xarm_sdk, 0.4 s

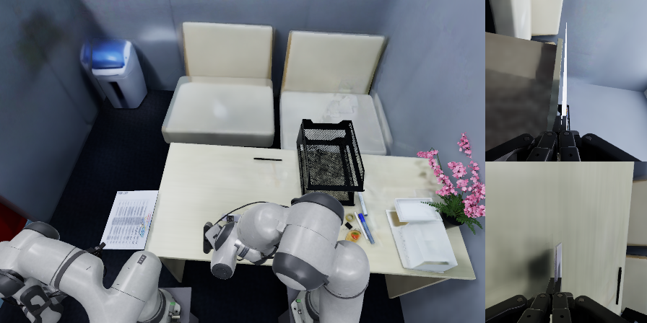R 334 18 60, 76 -6 -65, 65 -6 76, 2. L 259 579 -13, 76 -64 13, 2 21 98, 2. Camera -143 -1 1271, 54 -3 -84, -2 -100 2
right.set_servo_cartesian([334.0, 17.6, 59.8, 130.5, -0.1, 85.1])
right.set_gripper_position(24)
left.set_servo_cartesian([258.9, 579.0, -12.8, 82.5, 9.9, 48.4])
left.set_gripper_position(18)

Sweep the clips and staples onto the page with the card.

right.set_servo_cartesian([335.8, 20.4, 43.8, 130.0, 0.0, 85.2])
right.set_gripper_position(0)
left.set_servo_cartesian([258.7, 558.6, -0.3, 82.7, 9.9, 49.5])
left.set_gripper_position(1)
